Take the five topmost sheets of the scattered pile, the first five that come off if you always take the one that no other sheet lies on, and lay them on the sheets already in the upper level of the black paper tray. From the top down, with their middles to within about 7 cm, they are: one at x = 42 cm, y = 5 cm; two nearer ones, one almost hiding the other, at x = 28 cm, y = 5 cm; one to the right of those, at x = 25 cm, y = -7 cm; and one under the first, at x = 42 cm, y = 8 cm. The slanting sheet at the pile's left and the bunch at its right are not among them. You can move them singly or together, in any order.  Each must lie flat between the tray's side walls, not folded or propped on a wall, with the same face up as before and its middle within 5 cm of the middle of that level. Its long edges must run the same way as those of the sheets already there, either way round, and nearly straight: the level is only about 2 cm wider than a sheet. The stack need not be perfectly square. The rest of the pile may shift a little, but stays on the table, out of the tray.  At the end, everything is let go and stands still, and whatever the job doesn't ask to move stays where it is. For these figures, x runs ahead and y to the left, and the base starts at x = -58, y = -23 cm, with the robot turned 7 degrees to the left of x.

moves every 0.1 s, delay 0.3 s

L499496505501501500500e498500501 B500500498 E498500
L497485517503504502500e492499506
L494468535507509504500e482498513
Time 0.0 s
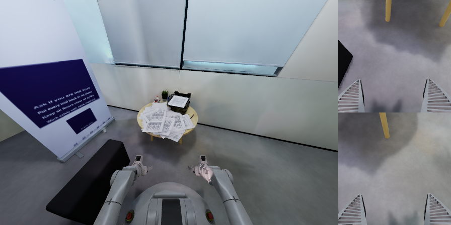C535 R565713350499587549600502499119e554607234 L454712350502587550600498501119e442607232 E500536

L494451550510514505500e473496519
L492437559512517508500e466493525
L495425563514521510500e459489530
L498416560514524512500e454483534
L501411552513525515500e451476537
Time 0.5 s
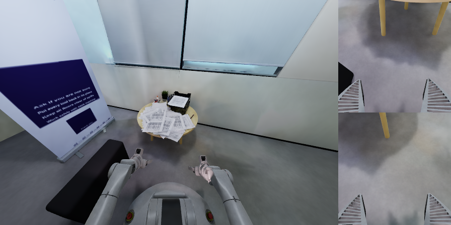C535 R565713350499587549600502499119e554607234 L454698364505581558599503486119e434605237 E500536

L504411541512526517500e449468539
L504415528510527519500e449460538
L501423515507526521500e451453535
L496432503505524523500e455447532
L489442492503522524500e459442526
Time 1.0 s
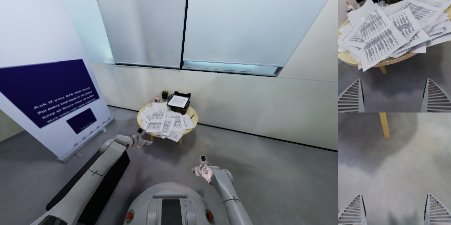C535 R565713350499587549600502499119e554607234 L457658387517570569581530449119e412595253 E500536

L482453483500519524500e463439520
L474462477498516524500e469438515
L467468474497512523500e474439509
L463474472497509522500e480442504
L461478472496506520500e485447499
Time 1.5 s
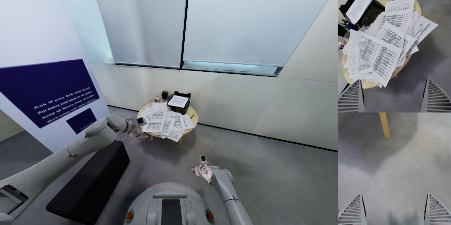C535 R564713350499587549600502499119e554607234 L456631383517576563538554425119e392569266 E500536

L463481474496504517500e489454497
L468483479497502513500e492462494
L475488483498501510500e495472494
L483492490498501506500e497483495
L492495496e499492497
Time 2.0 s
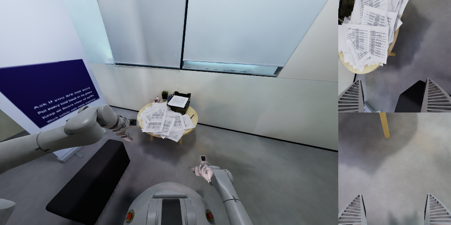C535 R564713350499587549600502499119e554607234 L440622368499583555509555417119e384545267 E500536

L498500498
L500502497
L500502498
L500501498
L500501499
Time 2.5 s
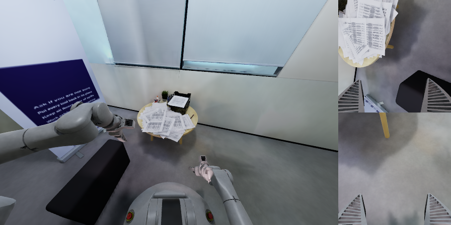C535 R564713350499587549600502499119e554607234 L435619365493584554504554416119e383538266 E500536

L500501499
hold
hold
B504503496
B508506493
B511509490
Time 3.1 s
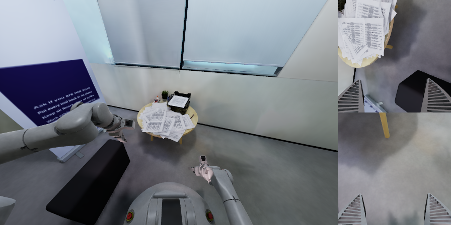C535 R564713350499587549600502499119e554607234 L435619365493584553504554416119e383538266 E500536

B515512488
B517514487
B517515487
B518516487
B518516487
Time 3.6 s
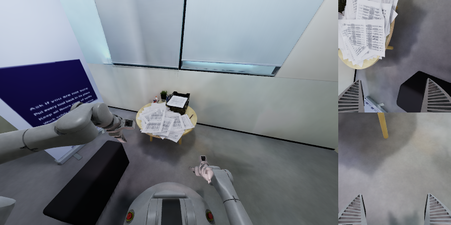C535 R563712346500587549600502498119e551606230 L433618362494584553503554416119e380537264 E500536

B518516487
B518515487
B517515488
B517515488
B517515487
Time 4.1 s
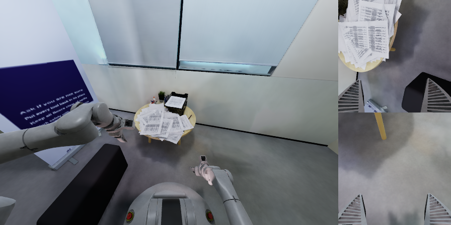C535 R559716343500587549600502498119e547610227 L430622360494584553503554416119e376541262 E500536

B517515487
B518515487
B518516487
B518516487
B517516487
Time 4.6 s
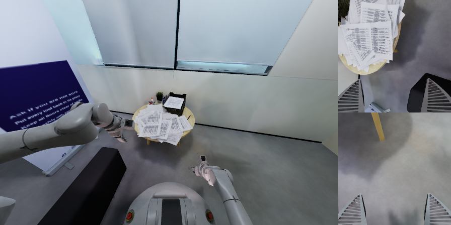C535 R561713344500587549600502498119e549606228 L431619360494584553503554416119e378538262 E500536

B517516487
B517515487
B517515487
B518515487
B518515487
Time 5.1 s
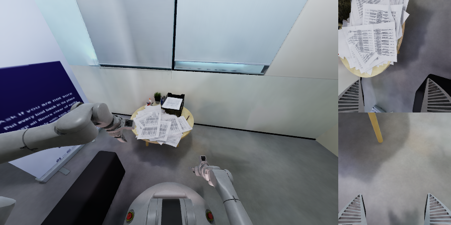C535 R560708346499587549600502499119e549602230 L430615361494584553504554416119e378533262 E500536

B518516487
B517516487
B517516487
B517516488
B517515488
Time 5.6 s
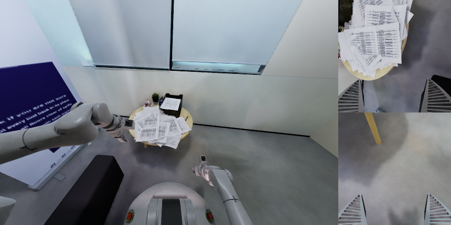C536 R559714344499587549600502499119e549607227 L429620358493584553504554416119e377539259 E500536

B517515487
B517515487
B517515487
B517516487
B517516487
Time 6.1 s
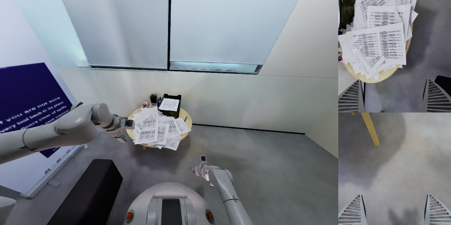C535 R561711347499587549600502500119e552604230 L432617361493584553504554416119e380536262 E500536

B517516487
B517516487
B517516487
B518516487
B518515487
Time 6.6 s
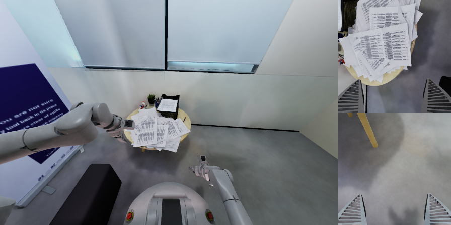C535 R563713346499587549600502499119e552606230 L434619361494584553504554416119e381538263 E500536

B518515487
B517515487
B517516487
B517516487
B517516487
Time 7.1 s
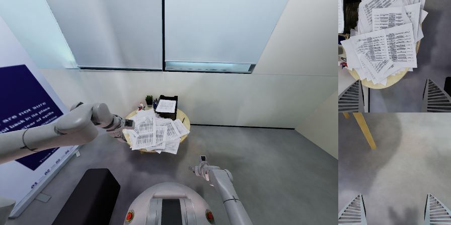C536 R562714345500587549600502498119e550607229 L432620361494584553503554416119e379539262 E500536

B517516487
B517516487
B517516487
B517516487
B517516487
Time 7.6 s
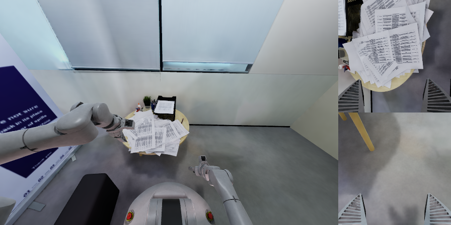C535 R559713348499587549600502499119e549606231 L430619362493584553504554416119e378538264 E500536

B517515488
B517515488
B517515487
B517516487
B517516487
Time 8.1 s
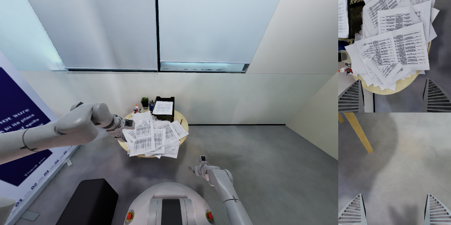C535 R563712347499587549600502499119e552606231 L433618363494584553504554416119e381537264 E500536

B517516487
B517516487
B517516487
B516516487
B516516487
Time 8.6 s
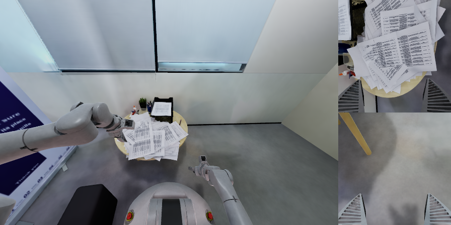C536 R561715344500587549600502498119e550608228 L432621360494584553503554416119e378540262 E500536

B516516487
B517516487
B517515487
B517515487
B517516487
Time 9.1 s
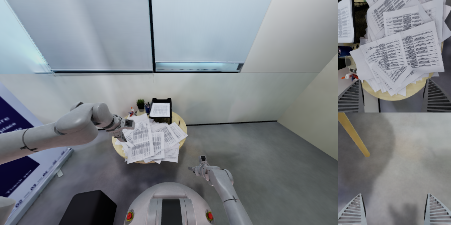C536 R557716343500587549600502497119e545609227 L428622360494584554502554416119e374541263 E500536

B517516487
B517516487
B517516487
B516516487
B516516488
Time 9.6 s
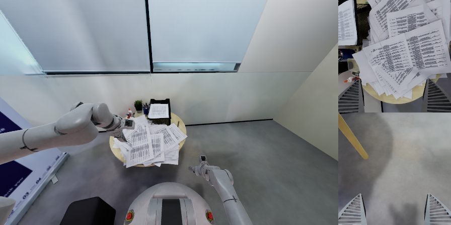C536 R560710349500587549600502498119e549604233 L431616365494584553503554416119e378535267 E500536

B516516488
B516516487
B517516487
B517516487
B517516487
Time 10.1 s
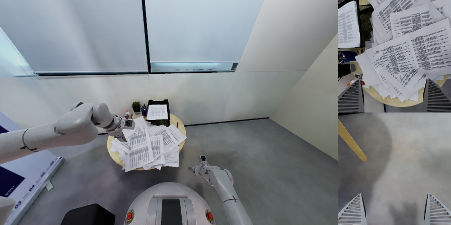C535 R562713346499587549600502499119e551606230 L433619362494584553503554416119e380538263 E500536

B517516487
B516516487
B516515487
B516515487
B516515487
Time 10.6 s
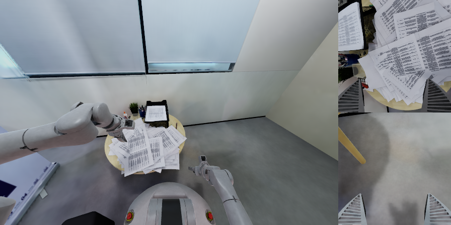C535 R560715346499587549600502499119e550609230 L430621360493584553504554416119e378540262 E500536

B516516487
B516516487
B517516487
B517516487
B517516488
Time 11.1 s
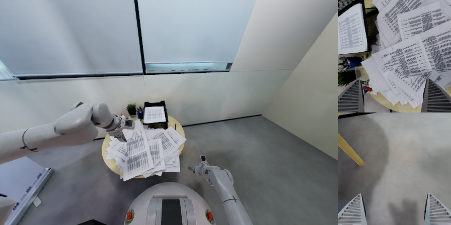C535 R562714345499587549600502498119e550608229 L432620361494584553503554416119e379539263 E500536

B516516487
B516516487
B516516487
B516516487
B516516487
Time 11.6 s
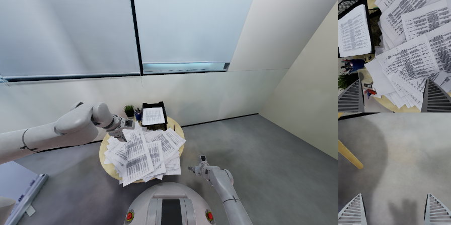C535 R562712348499587549600502499119e552605232 L432618363493584553504554416119e380537264 E500536

B516516487
B512513491
B509510495
B505507497
B503504499
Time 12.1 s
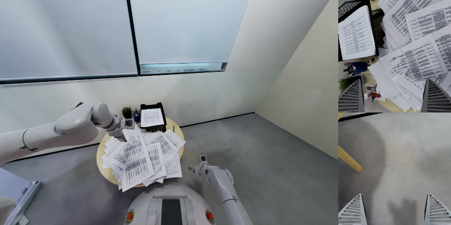C535 R560712346499587549600502499119e550606230 L431618362494584553504554416119e378537263 E500536

hold
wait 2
L501501500e500501501
L502505500499500499500e501501502
L504508500498500498500e501501504
L506514499496500498500e502501507
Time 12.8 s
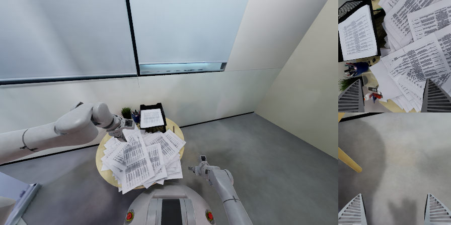C536 R561716345499587549600502499119e550609229 L432622360494584553503553416119e379541262 E500536

L508518499495500498500e502500510
L509518501496500497500e502498511
L510518502495500496500e502497510
L510522498494500496500e503497512
L511522498493500495500e503495513
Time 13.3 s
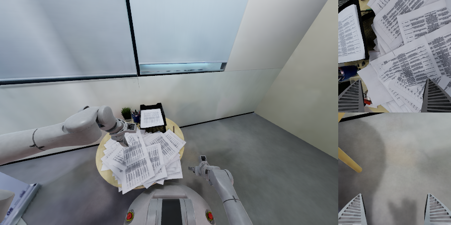C536 R561716345499587549600502499119e550609229 L434632357496589546505546411119e380541265 E500536

L510522497493499495500e504494515
L508521497493499496500e504492516
L507520496493498496500e505491517
L505517497494497496500e505489516
L501515497494496497500e505487515
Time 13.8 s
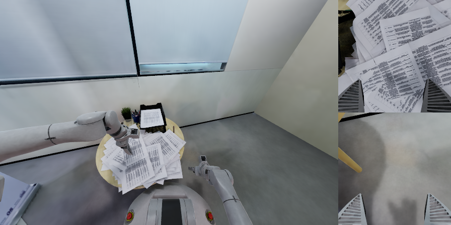C536 R561716345499587549600502499119e550609229 L439648351503595531509530405119e381540271 E500536

L497512497495495498500e505485514
L494510497495494498500e505484513
L490508498496493499500e504483511
L486506500497492499500e504483509
L484504500497492500500e504482508
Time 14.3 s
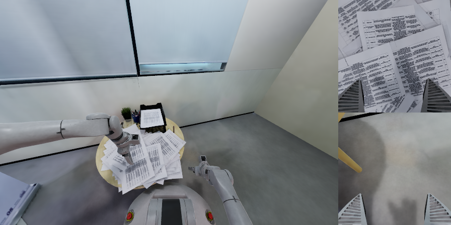C536 R561716345499587549600502499119e550609229 L440661341507599515517514402119e383535279 E500536

L481501502498491501500e504483506
L480500503499491501500e503483505
L478499502499491501500e502484503
L479497505500492501500e502485502
L481497506501493502500e502488501
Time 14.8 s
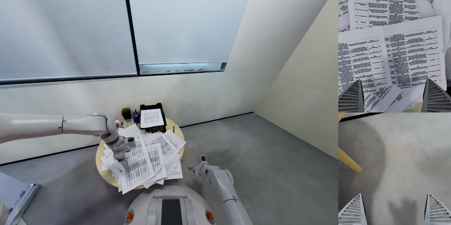C536 R561716345499587549600502499119e550609229 L432668334506600506532504405119e385528283 E500536

L484496505501494502500e501490501
L488497503500496501500e501492500
L492497504e501495500
L497497505e500497500
L500498503
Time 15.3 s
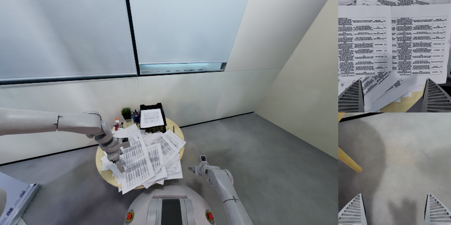C536 R561716345499587549600502499119e550609229 L422669332503600504544502410119e386523283 E500536

L501499502
L501499502
hold
hold
hold
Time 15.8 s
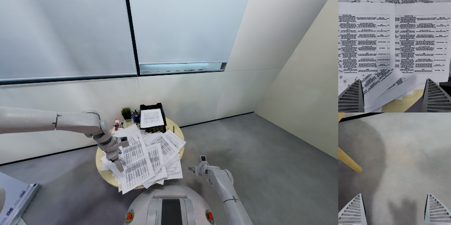C536 R561716345499587549600502499119e550609229 L421668333503600504545503411119e386522283 E500536

L501505501500499500460
L501511501501499500460
L500514500501500500460
L501515499500500500460
L501515501500500501460
L501514500500500501477
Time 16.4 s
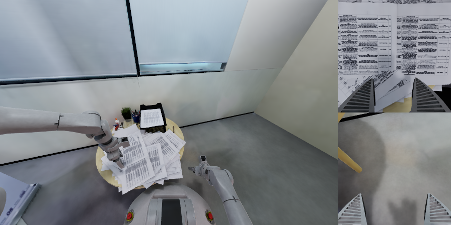C536 R561716345499587549600502499119e550609229 L421671334503600505545503411071e387523285 E500536

L501514500500500500493
L501515500
L500515500
L500515499
L500515499e507504509
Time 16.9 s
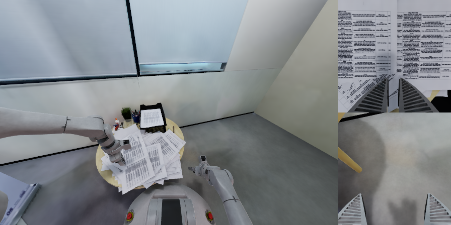C536 R561716345499587549600502499119e550609229 L422677335503600505545504411020e389526288 E500536

L500514499e507504508
L500509502
L500508501
L500506499
L500502499
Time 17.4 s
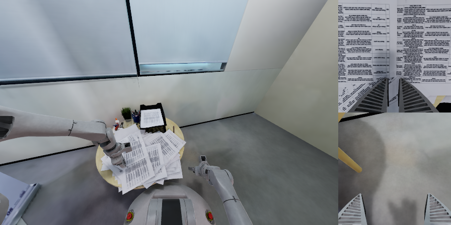C536 R561716345499587549600502499119e550609229 L422684335503600505546503411020e391529292 E500536

L500501499501500500480
L500501499501500500480
L499495499500500500493
L499488499500500500493
L498484501500500501493
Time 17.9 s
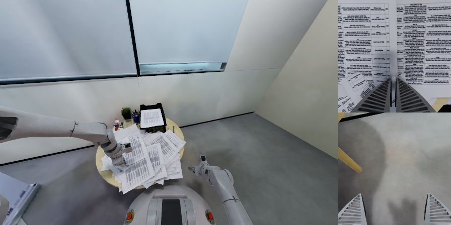C536 R561716345499587549600502499119e550609229 L422685335503600506545504411008e392530292 E500536

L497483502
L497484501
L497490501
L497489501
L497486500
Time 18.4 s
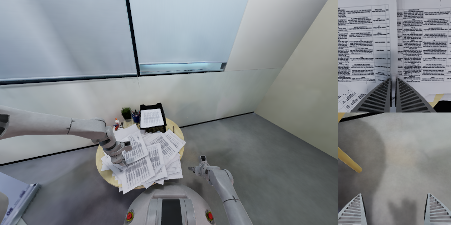C536 R561716345499587549600502499119e550609229 L422680335503600506545504411008e390527290 E500536

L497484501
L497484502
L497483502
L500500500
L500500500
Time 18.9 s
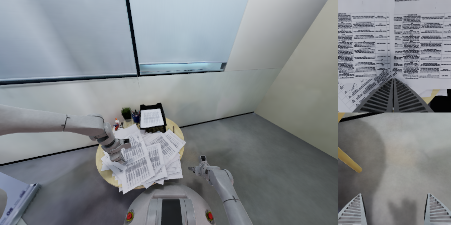C536 R561716345499587549600502499119e550609229 L422674335503600506545504411000e389524288 E500536

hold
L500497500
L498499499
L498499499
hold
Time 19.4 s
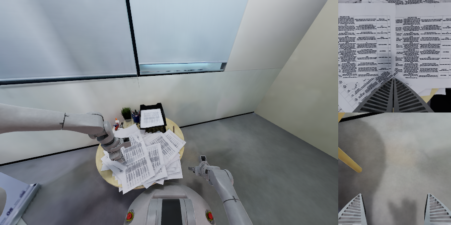C536 R561716345499587549600502499119e550609229 L422672336502600506545504411000e389523287 E500536

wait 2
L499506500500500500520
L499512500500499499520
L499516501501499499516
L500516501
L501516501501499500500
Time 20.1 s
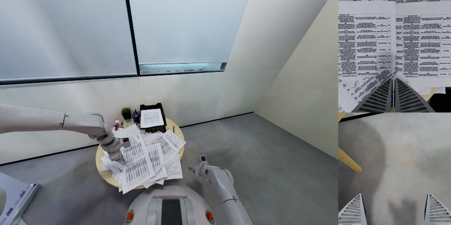C536 R561716345499587549600502499119e550609229 L422673335502600506546504411010e389523288 E500536

L501515501
L501515500
L502515500
L503514501
L502512500
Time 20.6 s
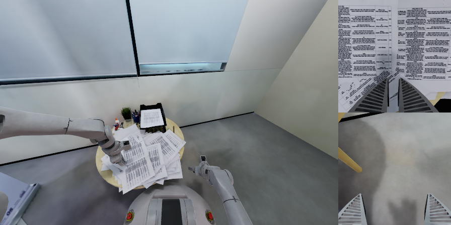C536 R561716345499587549600502499119e550609229 L421680336502600507547505412019e390527290 E500536

L502509501
L502505501501499499495
L502502501501499499495
L502501501501500499495e502499502
L502501501500500500495e503498503
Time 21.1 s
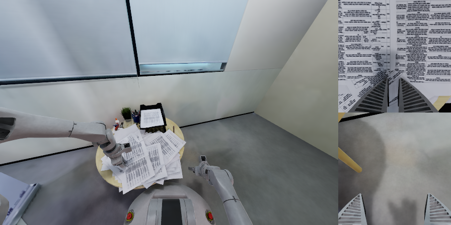C536 R561716345499587549600502499119e550609229 L421685335502600507547505412019e391530292 E500536

L503500502500500500495
L502500501500500500495
L500501499500500500495
L500501500500500500495
L500501500500500500495
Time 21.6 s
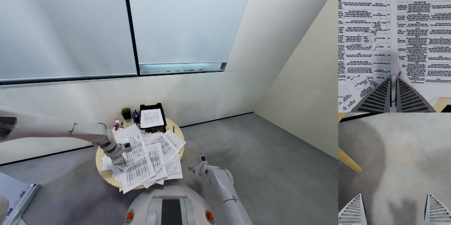C536 R561716345499587549600502499119e550609229 L421686336502600507547505412009e392530292 E500536

L500494500500500500508
L500488501
L500484502
L499483503
L498483503
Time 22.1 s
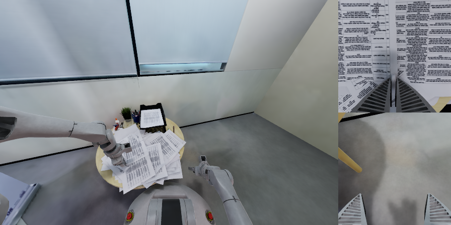C536 R561716345499587549600502499119e550609229 L421685336502600507547505412008e392529292 E500536

L498488503
L499488503
L499486502
L499483503
L499483503
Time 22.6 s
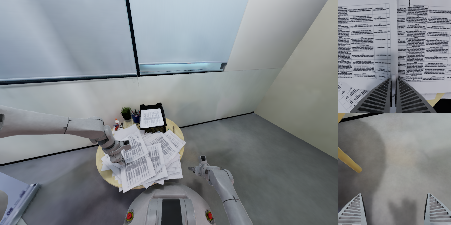C536 R561716345499587549600502499119e550609229 L421679336503600507547505412008e390526289 E500536

L499483503
L499489503
L499494503e502493501
L499498501e502494502
L501496507
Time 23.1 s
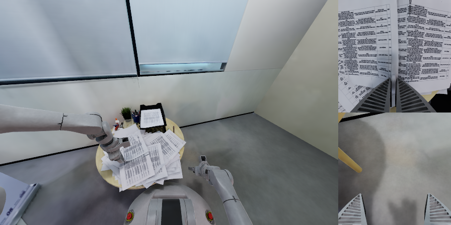C536 R561716345499587549600502499119e550609229 L421672336503600507547505412008e388522287 E500536

L501497506
L501498503
L501499502
L500499502
hold
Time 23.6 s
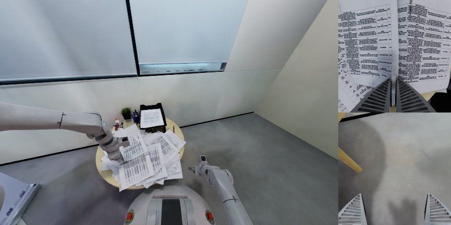C536 R561716345499587549600502499119e550609229 L420671336502600507547505412008e389521287 E500536

hold
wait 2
L499496504e500498500
L495486516503500501500e502491500
L488471534506500504500e504481501
L483453552509501505500e506472501
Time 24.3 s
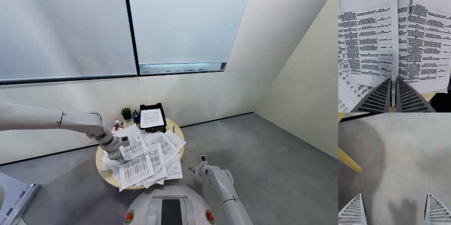C536 R561716345499587549600502499119e550609229 L421671337502600507547505412008e389520287 E500536

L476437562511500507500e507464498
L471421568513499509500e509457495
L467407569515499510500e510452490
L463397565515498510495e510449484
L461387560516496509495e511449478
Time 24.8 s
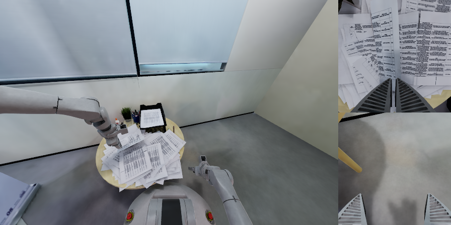C536 R561716345499587549600502499119e550609229 L413652356495598519546519413006e391509287 E500536

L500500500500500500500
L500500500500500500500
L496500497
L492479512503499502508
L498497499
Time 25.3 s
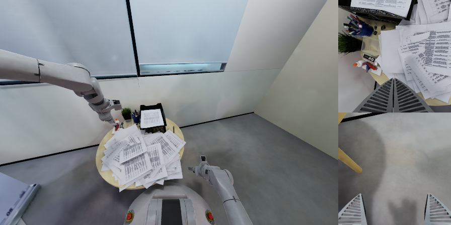C536 R561716345499587549600502499119e550609229 L402622376484593534545537419000e395492283 E500536

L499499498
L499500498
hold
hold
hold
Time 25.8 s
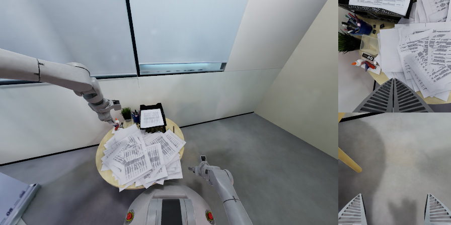C536 R561716345499587549600502499119e550609229 L400619377483592535545538419000e395492283 E500536

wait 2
L503509496499501499500e499504501
L512531484496502497500e497513506
L524560468492503495500e496526513
L533582451488503493500e495537517
L537594434485502491500e494545517
L537592424485502491500e493547513
